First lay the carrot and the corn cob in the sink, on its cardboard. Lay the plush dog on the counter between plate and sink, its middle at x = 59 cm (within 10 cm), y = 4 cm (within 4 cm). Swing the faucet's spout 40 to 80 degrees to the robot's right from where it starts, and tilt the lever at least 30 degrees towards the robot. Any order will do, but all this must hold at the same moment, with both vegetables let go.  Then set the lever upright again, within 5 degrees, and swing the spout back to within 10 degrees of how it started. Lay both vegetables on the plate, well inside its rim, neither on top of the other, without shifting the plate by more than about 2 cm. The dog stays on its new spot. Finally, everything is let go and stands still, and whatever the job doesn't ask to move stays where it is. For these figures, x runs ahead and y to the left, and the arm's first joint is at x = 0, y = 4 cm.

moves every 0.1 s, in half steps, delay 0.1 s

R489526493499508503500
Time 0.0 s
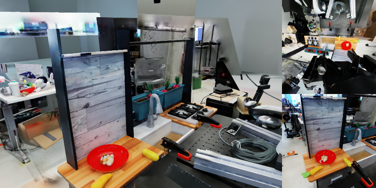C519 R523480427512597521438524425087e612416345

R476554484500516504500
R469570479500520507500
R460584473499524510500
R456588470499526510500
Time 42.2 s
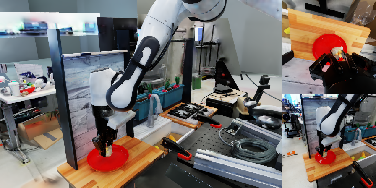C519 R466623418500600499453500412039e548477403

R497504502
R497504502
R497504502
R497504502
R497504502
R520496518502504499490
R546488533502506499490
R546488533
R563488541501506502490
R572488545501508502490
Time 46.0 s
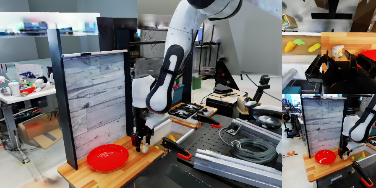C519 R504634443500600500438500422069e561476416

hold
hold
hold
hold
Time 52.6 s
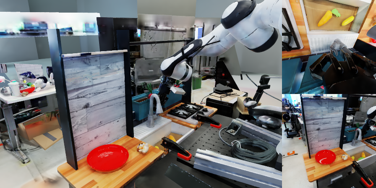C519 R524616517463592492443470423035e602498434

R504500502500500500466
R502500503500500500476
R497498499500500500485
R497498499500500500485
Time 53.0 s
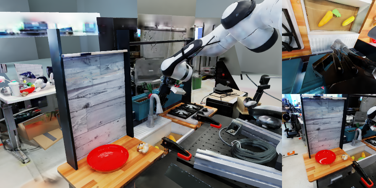C519 R525616517463592492443470423015e603498434

R502498496510500513485
R506498491519500524490
R510500489529502536490
R515500486536502544490
R516502483540504546490
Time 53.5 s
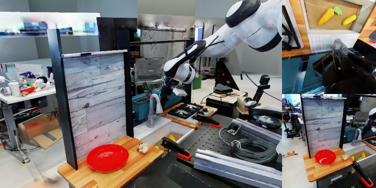C519 R525616516453588499448471420015e610498434

R516504483539504544490
R512502488530504533490
R512504488527504533490
R512506488529504532490
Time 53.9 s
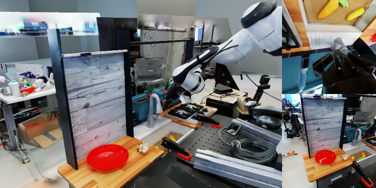C519 R527617515438578511452475416015e623502432

R510504489525504529490
R510504489524504528490
R510506489523504526490e562572467
R508504490518504522490e549562473
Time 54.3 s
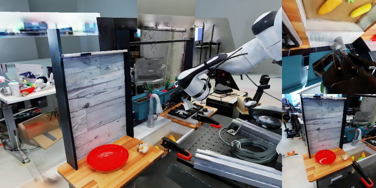C519 R528617514429568519455478413015e632510430

R506504491516504518490
R505504492510504513490
R503502493505504509490
R501502495503504505533
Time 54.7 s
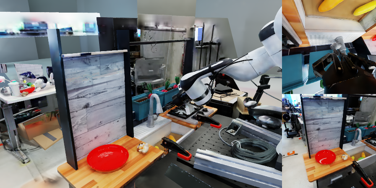C519 R529618513425562523457480412015e636516427

R501502495502504503533
R501500495502504503533
R500492500504504502524
R501482509504504502515
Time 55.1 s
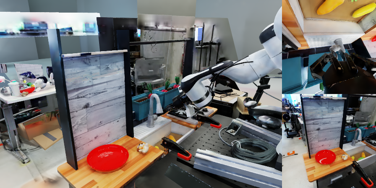C519 R529621512425562523456479413043e636518426

R502478511505502501505
R500480507
R499482503
R500488496
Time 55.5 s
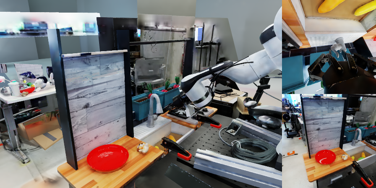C519 R529619514425561525455480413048e636518426

R501494495
R501498495
hold
hold
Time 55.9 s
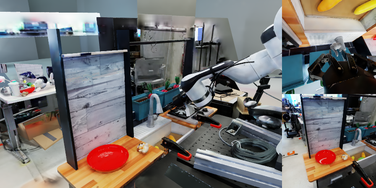C519 R529618513424560525455480413048e637518426

hold
hold
hold
R502504499
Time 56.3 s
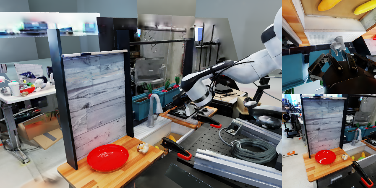C519 R529618513424560525456481412048e637518426

R502504499
R502504499
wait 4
R527478491
R554456481
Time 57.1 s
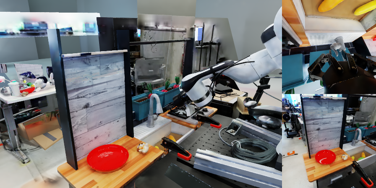C519 R529618513425561525456481412048e639515426

R567424459490512492500
R569398439483522484500
R552386419477528474500
R535382408475532466500
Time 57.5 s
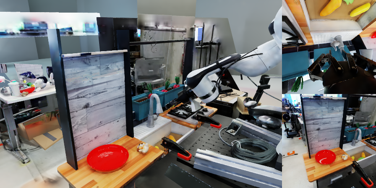C519 R538607508429564528448478418048e641501426

R523384407474536462500
R517380420478538457500
R499380437485540453500
R484384451489540451500
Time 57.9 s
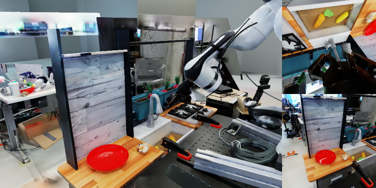C519 R538597494445579528431476432048e624470425

R464406468494538455500
R458428477496528467500
R449462475493524474500
R464492475491518482500
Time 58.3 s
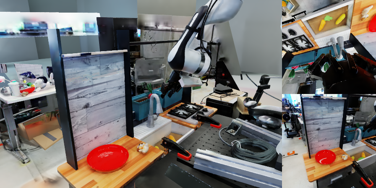C519 R533583492468588535417491445048e594447415

R479514478490512487500
R470534485490510487500
R464548491489510486500
R455552495489510486500
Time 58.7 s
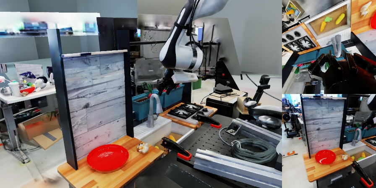C519 R532582492477590537412497453048e580443406

R445554494490508487500
R448556492490504492500
R463560492491502494500
R474564495492500495500
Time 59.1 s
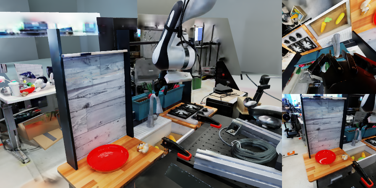C519 R527583492483591537410500457048e570445402

R481566495491498496500
R480566494491496496500
R477564493492496498500
R475562490492496498500
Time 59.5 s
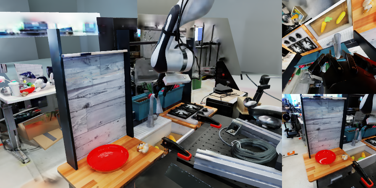C519 R527586494484591537409501458048e568447403

R476556487492496498500
R477550486492496498500
R479546485490496499500
R478544483491496501500
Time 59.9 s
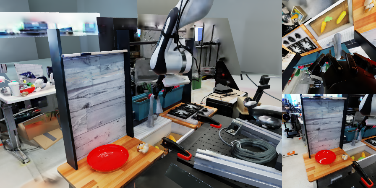C519 R527588495484591537409502458048e567449404

R480544482490496499500
R481540484493496500500
R487530489495494499500
R492516495
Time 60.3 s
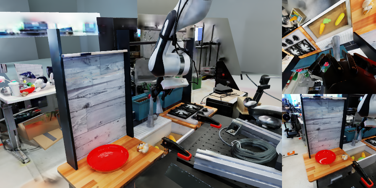C519 R525593492484593534409500458048e566451405

hold
R501494502
R503492501
R503492498
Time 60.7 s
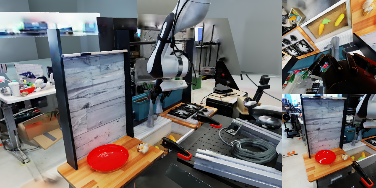C519 R524594493484593533410500456048e565453406

R502494496
R501494495
R501494495
R501494495
R502494496
R504496495
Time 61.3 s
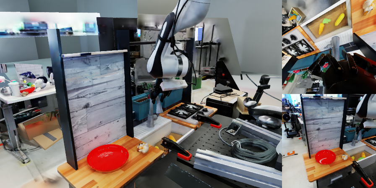C519 R524593493484593533410500456048e566452406

R504498495
R504500495
R502500496
hold
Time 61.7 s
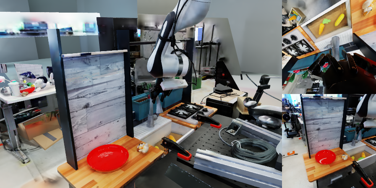C519 R524593492484593533410500456048e566452406

hold
hold
hold
R499500498501498502460
R501500497501496502460
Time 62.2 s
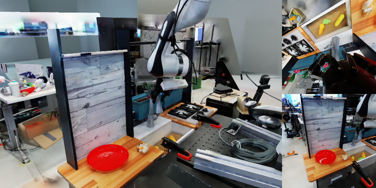C519 R524593492484593533410500456046e566452406

R502500499503498501460
R504500502503498501465
R502498503503498501475
R499498503504498500479
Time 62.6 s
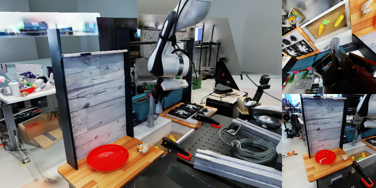C519 R525593492483593532410499456021e567451406

R507498507503482498480
R514498512503466498480
R522498517504454500490
R524498520503446501490
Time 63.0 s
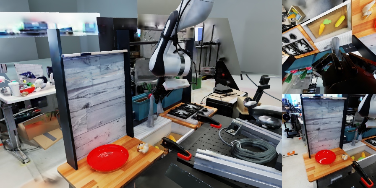C519 R526593493480593530416500446021e573451410

R523498523503444501490
R520498525503444501490
R518498526502446499490
R516498526500446500490
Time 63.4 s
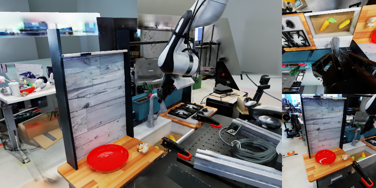C519 R530593496472593525434500425021e586452417

R512498528500446500490
R510498529498448501490
R506498522497462499490
R503498520497466499490
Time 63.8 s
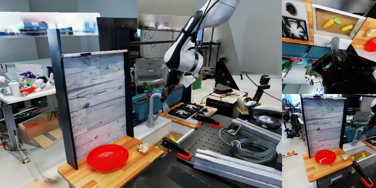C519 R533593499466593517455501411021e597455421

R501498518497470499490
R501498521497468499490
R499498517497474499490
R499498517497472499490
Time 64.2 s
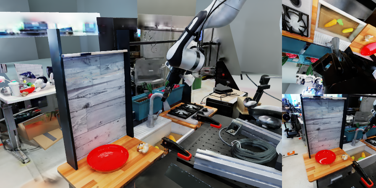C519 R534593502464593513469501405021e602457424

R497498518497472499490
R498498515497478499490
R495498510497486499490
R494498506497492499490
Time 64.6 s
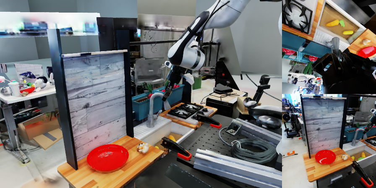C519 R534593503463593509479501402021e604459425

R493498504
R493498504
R493498504
R493498504
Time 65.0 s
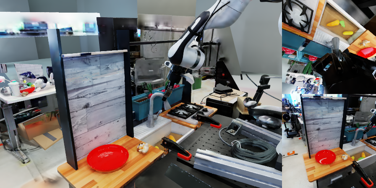C519 R534593504464593508481501402021e605459425

R494498501
R494498501
R494500501
R494500501
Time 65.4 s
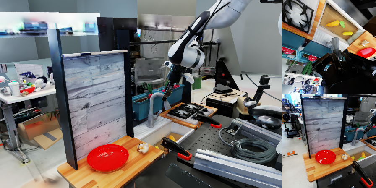C519 R534593504464593507482500402021e605460425

R494500501
R494500501
R492500495501518502490
R491500489501534502490
R489500481501548502490
R485500476503556501490
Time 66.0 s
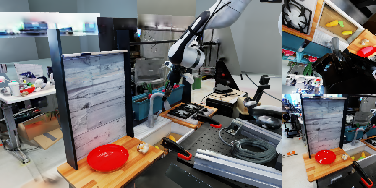C519 R534593502464593508473498404021e604458424

R483500475504560500490
R480500475504560500490
R478500476506560499490
R478500479506560499490
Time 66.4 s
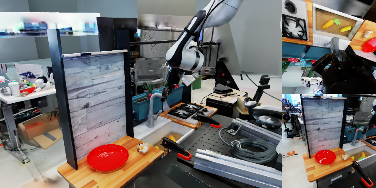C519 R532593498468593516449497414021e596454421

R476500480508560498490
R475500482509556499490
R482500490509542499490
R484500493509536499490
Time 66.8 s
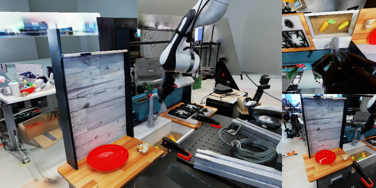C519 R529593494474594523428497431021e585452416

R486500497509534499490
R486500497509534499490
R490500499509526499490
R491500501509524499490
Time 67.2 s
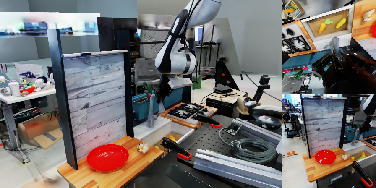C519 R527593493478594527418497443021e577451412

R491500501509526499490
R491500501511524498490
R492500502510520497490
R496500505510512497530
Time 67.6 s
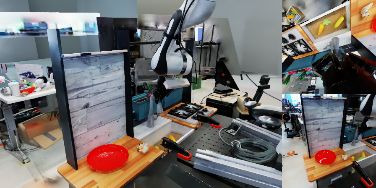C519 R525593492482594529412498452021e571451409

R500500507508508498530
R502500508508504498530
R513500513508506498521
R527502521508508498512
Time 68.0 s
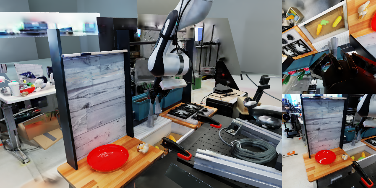C519 R521593490482594530412498452048e568451407

R531502523508506498500
R524504516506504499500
R514504508
R504502500
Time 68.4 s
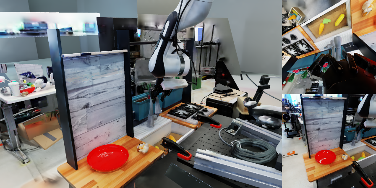C519 R525593493484593533411500455050e567452407

R500500496
R497498495
R500498496
R500498496
